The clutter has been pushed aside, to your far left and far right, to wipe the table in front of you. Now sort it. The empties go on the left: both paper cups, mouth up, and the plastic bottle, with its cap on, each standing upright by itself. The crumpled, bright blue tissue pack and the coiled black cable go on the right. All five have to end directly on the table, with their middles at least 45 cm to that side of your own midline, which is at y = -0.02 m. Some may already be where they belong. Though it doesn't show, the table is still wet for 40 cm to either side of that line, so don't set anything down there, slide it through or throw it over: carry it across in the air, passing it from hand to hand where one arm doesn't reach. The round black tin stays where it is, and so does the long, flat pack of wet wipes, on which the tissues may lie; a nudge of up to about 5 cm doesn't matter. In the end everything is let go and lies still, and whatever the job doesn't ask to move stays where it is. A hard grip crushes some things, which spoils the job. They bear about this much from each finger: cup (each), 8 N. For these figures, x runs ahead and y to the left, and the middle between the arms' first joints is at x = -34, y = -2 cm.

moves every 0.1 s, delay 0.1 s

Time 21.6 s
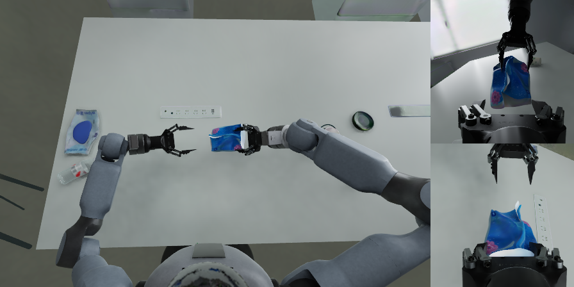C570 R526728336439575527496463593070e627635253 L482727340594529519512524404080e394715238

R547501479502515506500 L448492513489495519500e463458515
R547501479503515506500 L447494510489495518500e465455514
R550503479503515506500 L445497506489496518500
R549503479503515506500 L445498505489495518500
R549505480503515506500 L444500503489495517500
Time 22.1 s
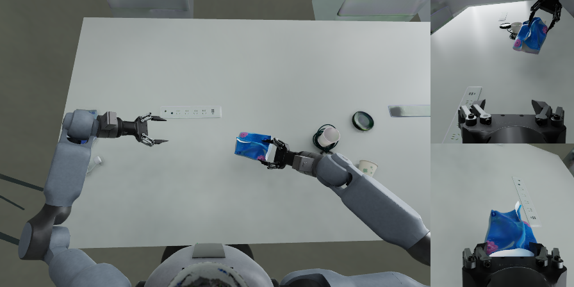C570 R553730326443567548525459588070e638648218 L454724346577562518515509402080e380696246

R548506480503514506500 L444501500489495517500e480458510
R550508480502514506500 L443503498489495517500e482457508
R551508482503514505500 L443503496489495517500
R552508483503514505500 L447504495489495516500
R554511482503515505500 L448505494490495515500
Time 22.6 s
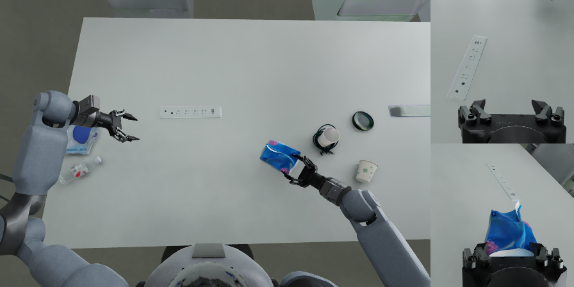C570 R578735315451559564550459576070e632663183 L426725345553584510522497403080e372675250

R555514483503515505500 L451505492491496514500
R554516483503515505500 L453506491491496514500
R554519483503516505500 L454507489491496514500
R552522482502516505500 L454507488491495514500
R551526482502516505500 L452509485490495515500
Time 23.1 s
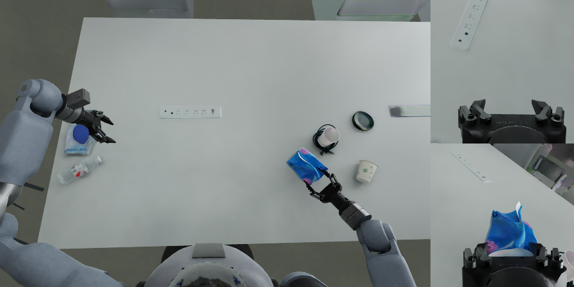C570 R605743306466551579571460557069e620669165 L402728341529596499531489405080e369654253

R550527483503517506504 L452510483490495516500
R547532484503518506500e480523485 L451513480489495517500
R543536485503517506500 L450515477489495517500
R525534491502510504500 L451518473488495518500
R510532496501504501500 L453520471487495519500e509484513
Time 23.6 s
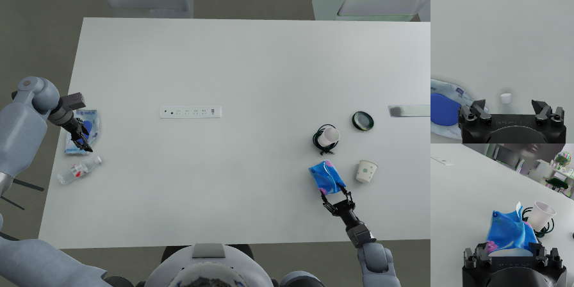C570 R625759298484544588587465534068e612678158 L377735331500598482543484411080e372642257

R502520501 L463519473489496516500
R501513500 L470516476491496514500
R501508500 L480513481494497510500
R500509500 L488510486495499507500e507491509
R501506500 L493506492497499503500e506490507
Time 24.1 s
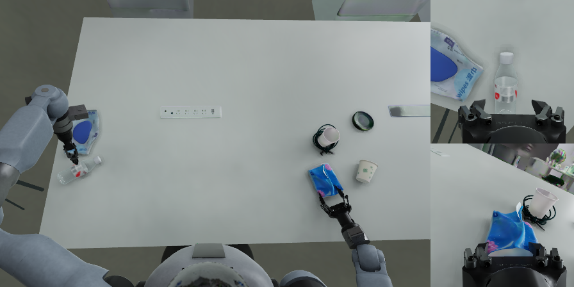C570 R626766298484544589587464533068e611683160 L364743321481593469552483416080e375638261

L496500498
L498499500
hold
hold
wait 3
R500500500500500500520
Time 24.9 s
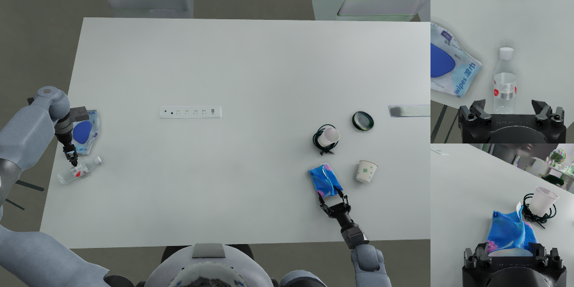C570 R626766298484544589587464533068e611683160 L363743321480593468553483417081e376636263

R500500500500500500520
R500500500500500500515
R500500500500500500505
hold
hold
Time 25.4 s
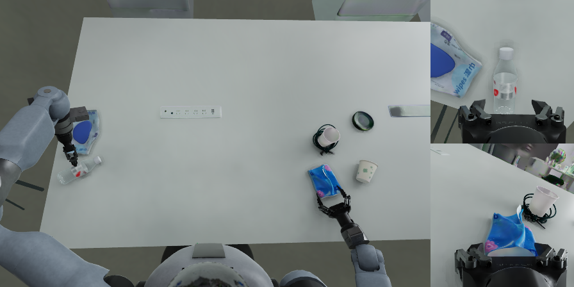C570 R626766298484544589587464533087e611682159 L363743321480592468553483417081e376637263

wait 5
R502495491 L499509498
R504490481 L498517496500501500500
R507484474 L497527493
R507480472 L496532493500501500500e503506506
R505484479 L496525494e505501507
R504483483 L492524492
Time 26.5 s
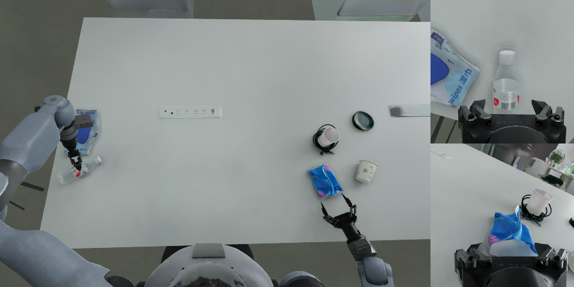C570 R628761286484544588587464533087e608676153 L362755318479592468551483416081e376640264

R504478483 L492530491
R504484487 L494525489
R503488491 L495518492
R502487492 L495518495e503503504
R502490495e493498494 L496513495500500500494e503500504
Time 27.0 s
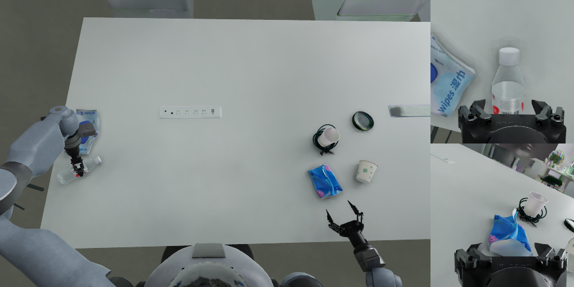C570 R629754279484544589587464533087e605670148 L360766315480593469551483416081e377643265

R501495500e495502497 L495503498500500501494
R501497502 L498499502500500500488
R501497502 L498500501500500500488
R501497501 L499500500500500500488
R501498501 L499501499500500500488
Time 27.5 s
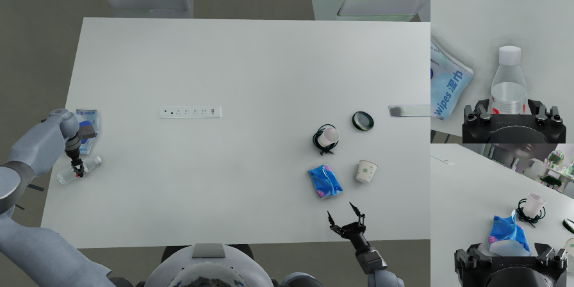C570 R629753279484544589587464533087e603670147 L359767315479592468551483416065e378643266

L499501499500500500488
L499500499500500500488
L500500500500500500488
L500500500500500500488
L500500500500500500488
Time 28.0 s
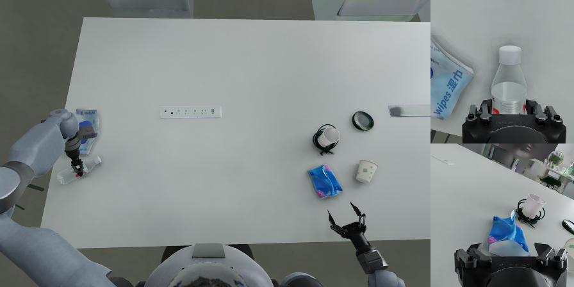C570 R629753279484544589587464533087e603670147 L359767314479593468551483416055e377643266

L500500500500500500494
L500500500500500500494
L500495500500500500494
L500490500500500500504
L500483501
